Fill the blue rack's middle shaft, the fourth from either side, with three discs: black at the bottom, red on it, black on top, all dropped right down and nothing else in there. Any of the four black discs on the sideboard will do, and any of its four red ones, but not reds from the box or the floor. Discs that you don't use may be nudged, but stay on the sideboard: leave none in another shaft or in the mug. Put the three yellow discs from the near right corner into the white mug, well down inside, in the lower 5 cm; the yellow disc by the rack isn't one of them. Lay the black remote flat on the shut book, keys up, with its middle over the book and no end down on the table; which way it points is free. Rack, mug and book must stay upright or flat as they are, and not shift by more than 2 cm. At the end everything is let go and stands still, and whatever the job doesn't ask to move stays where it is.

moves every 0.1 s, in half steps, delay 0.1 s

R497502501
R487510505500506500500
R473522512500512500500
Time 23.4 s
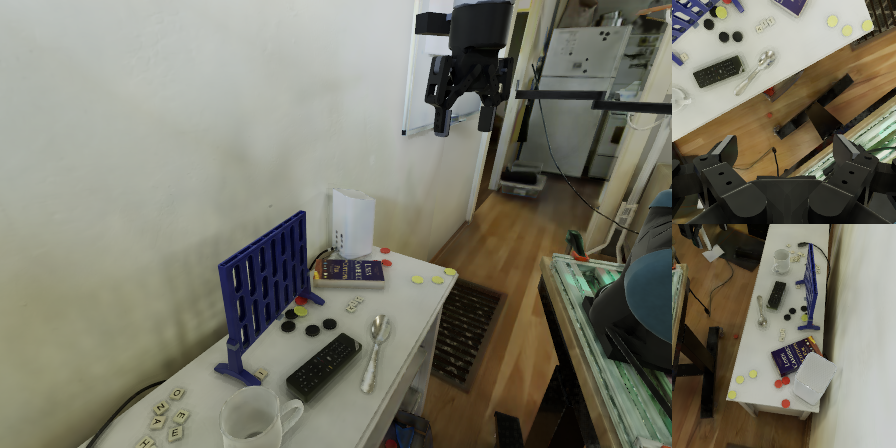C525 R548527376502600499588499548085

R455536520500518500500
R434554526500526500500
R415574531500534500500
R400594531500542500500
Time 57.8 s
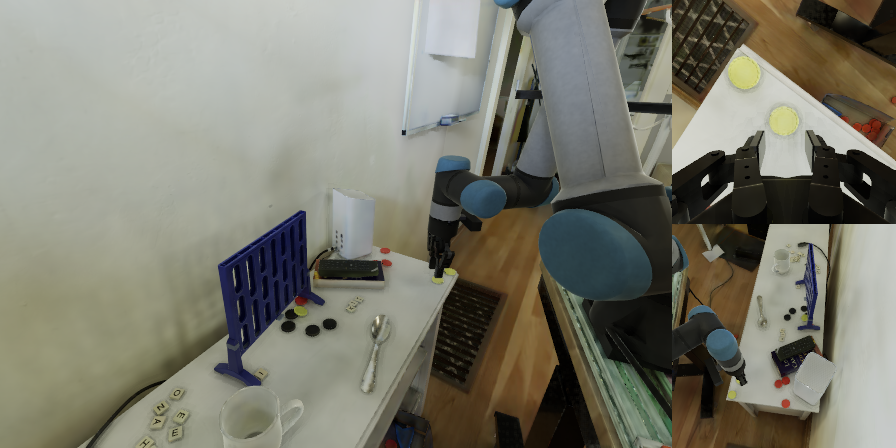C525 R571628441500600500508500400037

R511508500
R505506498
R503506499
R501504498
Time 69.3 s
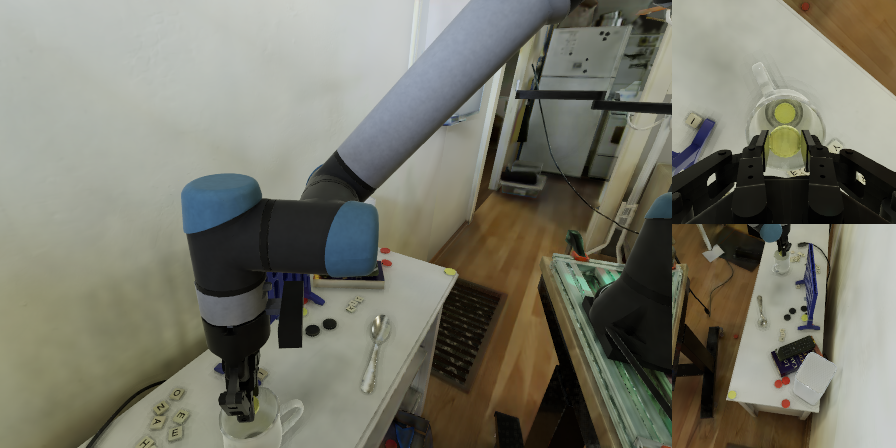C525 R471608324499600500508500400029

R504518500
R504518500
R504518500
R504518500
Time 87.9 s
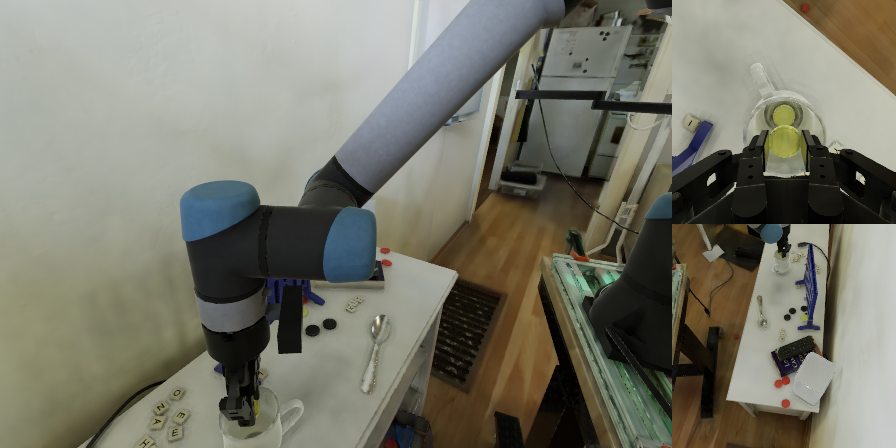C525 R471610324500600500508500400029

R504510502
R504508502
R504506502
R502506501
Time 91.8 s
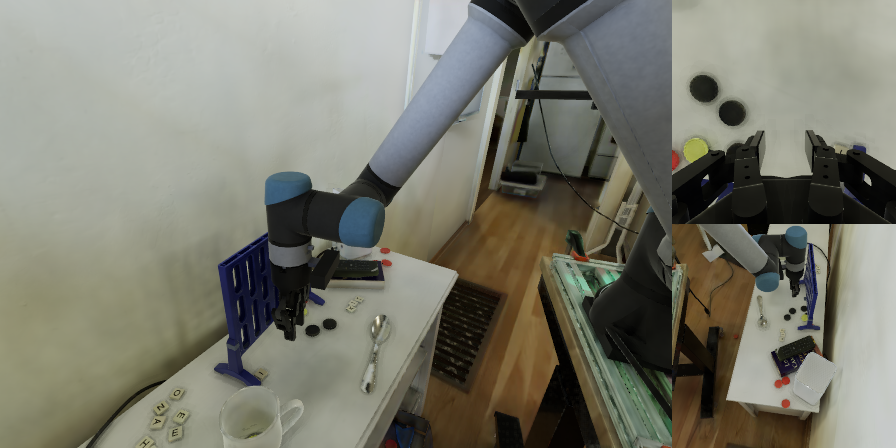C525 R482624380500600500470500405037

R538546579500516500500
R523530543501508498500
R514518519
R508514508
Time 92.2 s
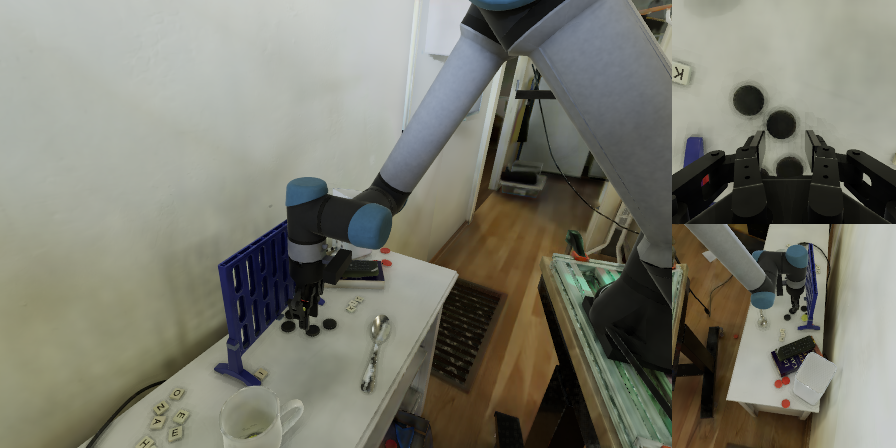C525 R486628389499600500464500407037

R506510502
R503506499
hold
hold
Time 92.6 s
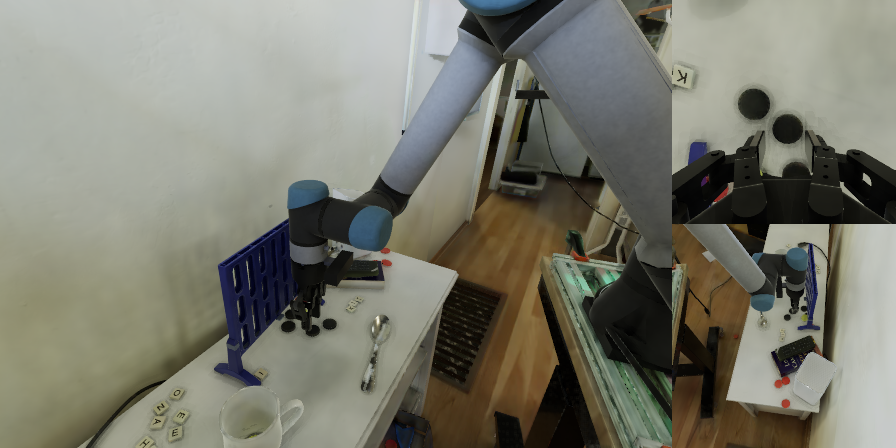C525 R487630390500600500463500407037

R497498497
R497498497
R496498498
R498498499
hold
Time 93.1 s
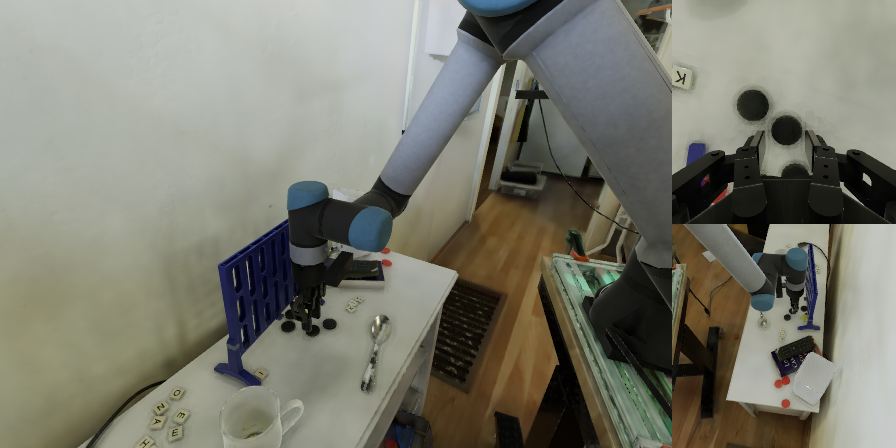C525 R487630390500600500464501407037

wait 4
R497500501
R498502499
R498504499
R498506499
R501508498
R501510498
R501510498
R501512498
R501512498
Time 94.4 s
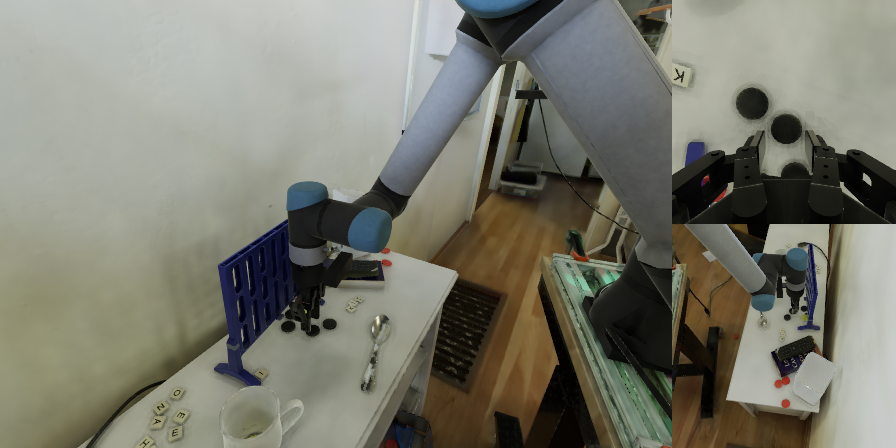C525 R487630390500600501464501407037

R501512498
R502512496
R502512496
R502512496
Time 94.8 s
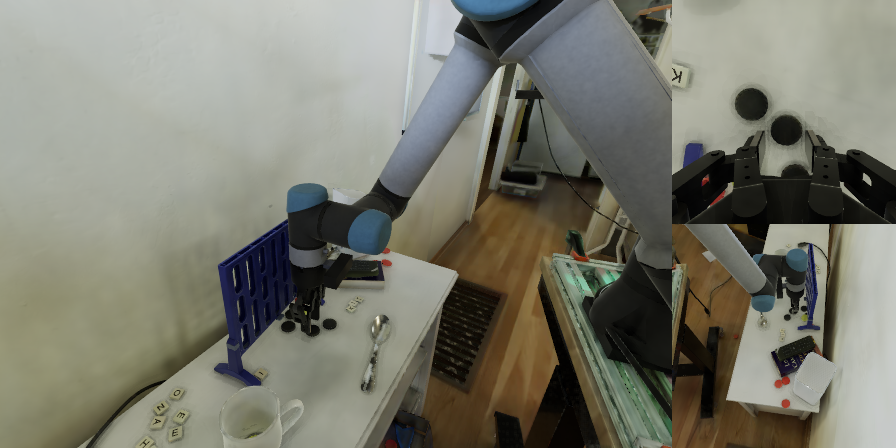C525 R487631390500600501464501407037

R501510498
R501510498
R501512498
R501512498
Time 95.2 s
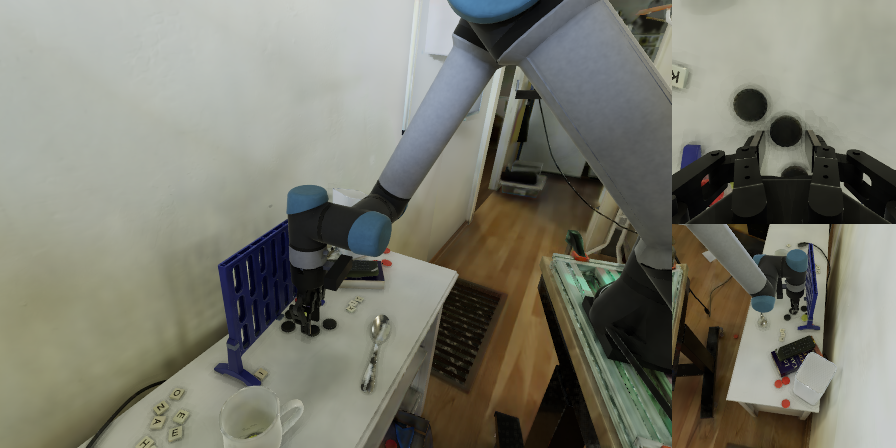C525 R487632390500600501464501407037

R501512498
R501512498
R501512498
R501510498
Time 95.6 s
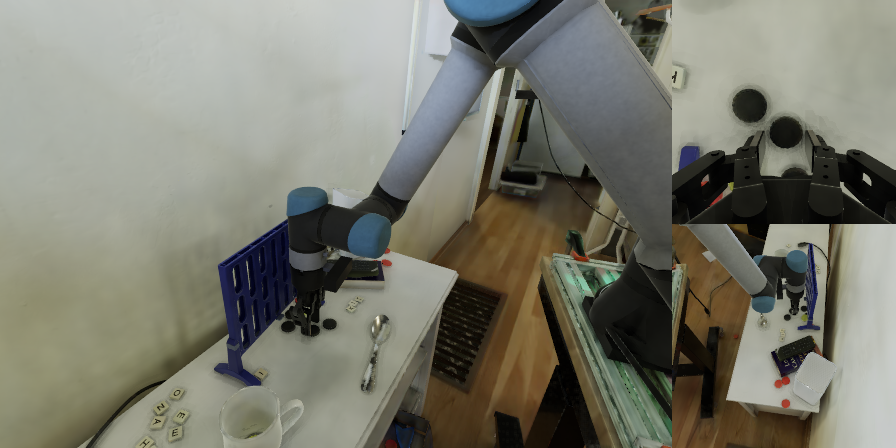C525 R487633390500600501464501407037

R501508498
R501506498
R501506498
R501506498
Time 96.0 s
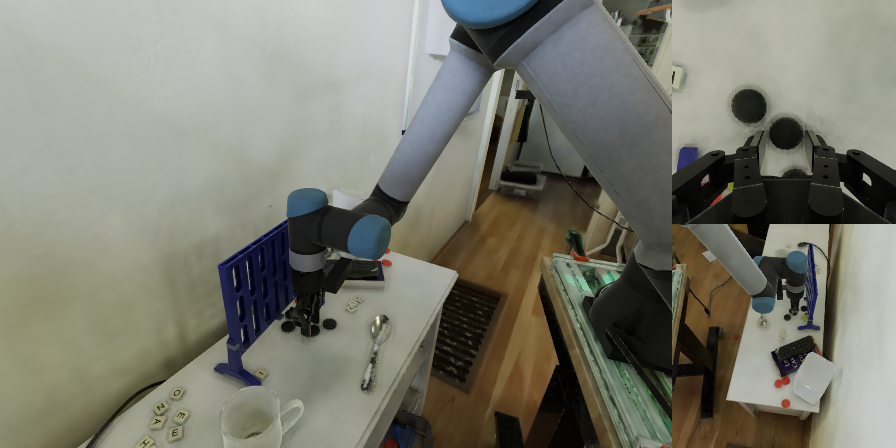C525 R487633390500600501464501407037

R501504498
hold
hold
hold
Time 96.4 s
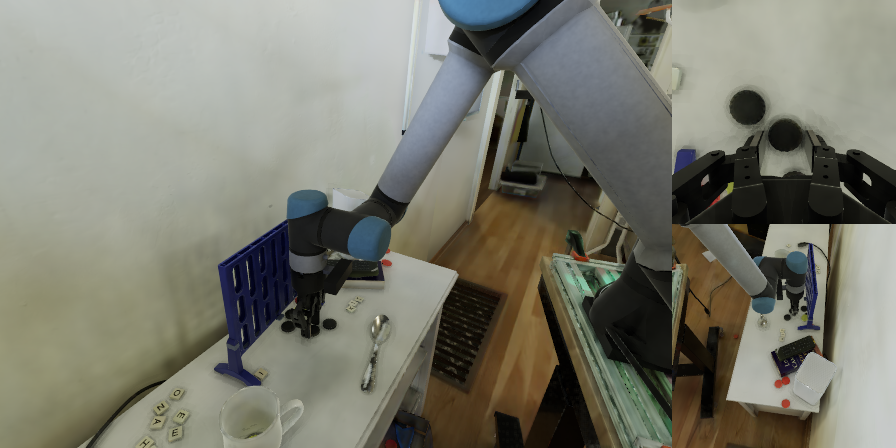C525 R487634389500600500464500407037

hold
R500498500500500500463
R500496500500500500463
R500496500500500500463
R500494500
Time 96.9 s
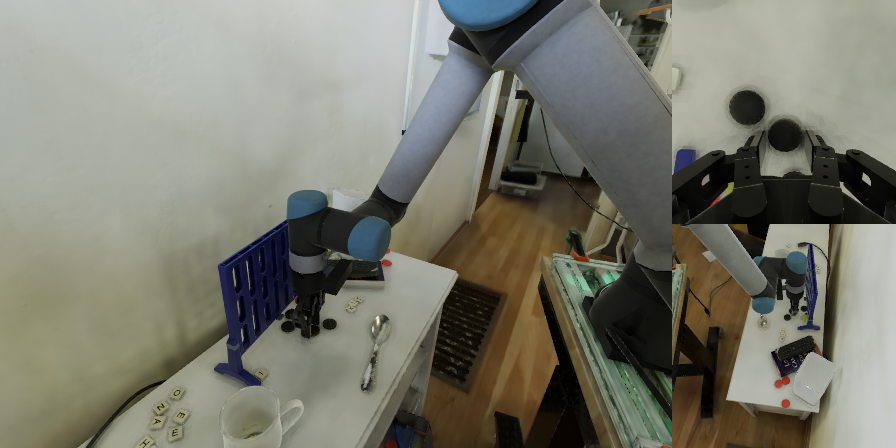C525 R487634389500600500464500407033

R501474498500502504471
R499458497502502510471
R495434496509502524471
R493418495517502538490
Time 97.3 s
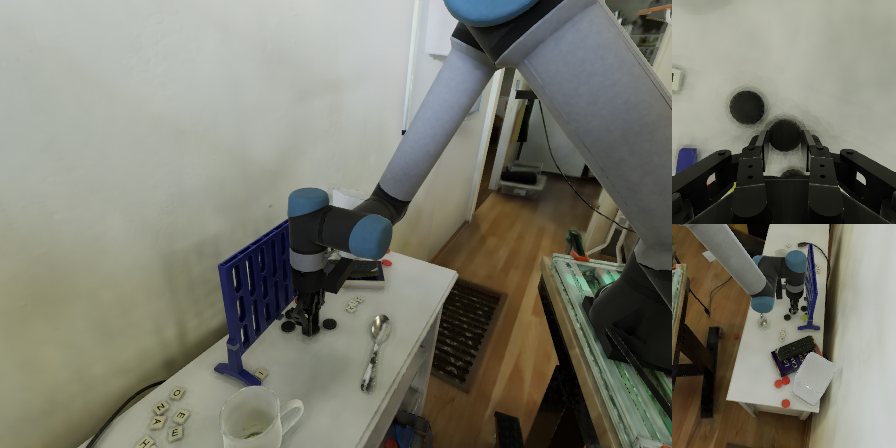C525 R487631389498600501463500407029

R490406493523502549490
R488400493524504556490
R488396493527504559490
R489394491526504561490
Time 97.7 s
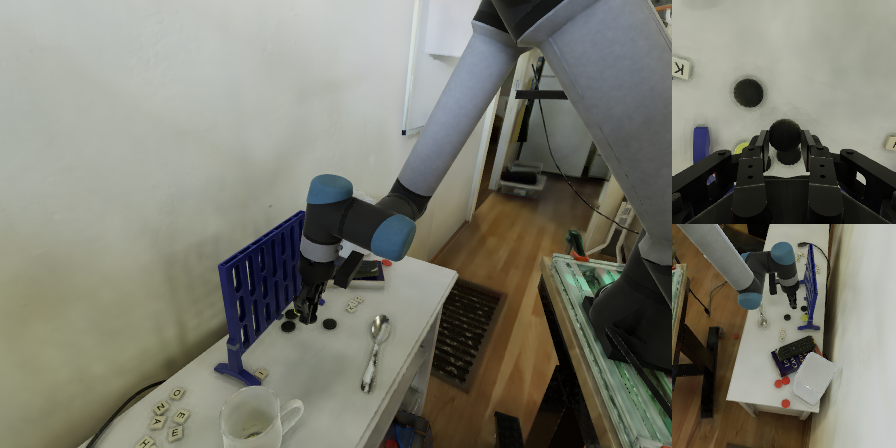C525 R485621388478597510462501407029

R489392491528504562490
R489390489528502562490
R489390489528502562490
R489390489528502562490
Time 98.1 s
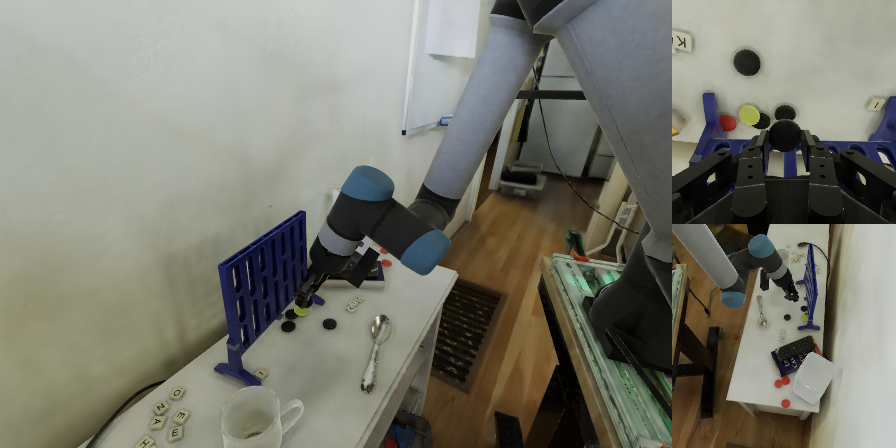C525 R484609387455587521460502408029

R489390489528502562490
R490392487528504562490
R490394487528504562490
R493394486528504562490
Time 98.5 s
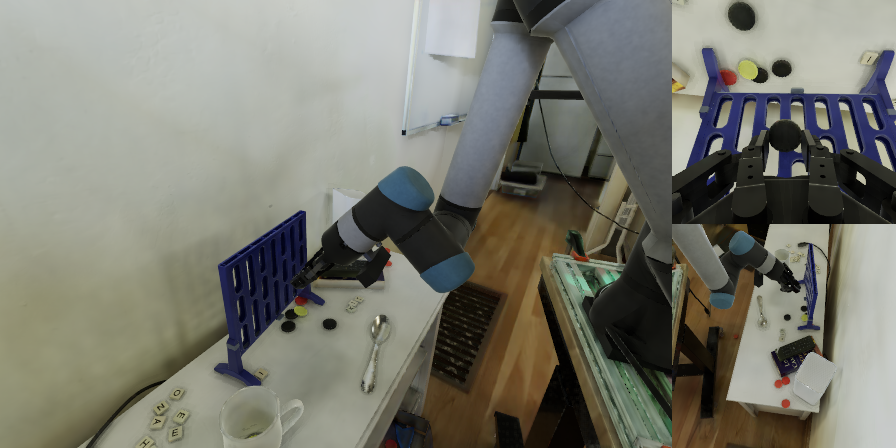C525 R482596386435569531459502409029

R493396486527504559490
R495396487527504559490
R495396487527504559490
R495396487527502559490
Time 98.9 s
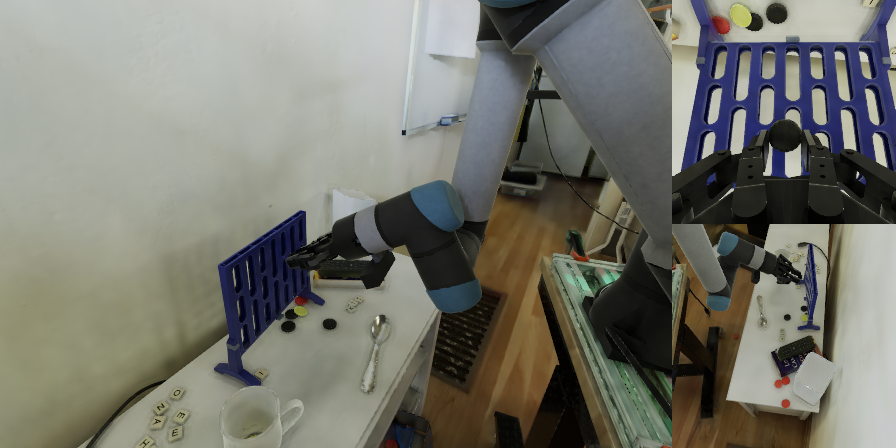C525 R481583384420547539457502410029

R495398487528502562490
R492398488528502562490
R487422495522502551490
R482444501517502538490
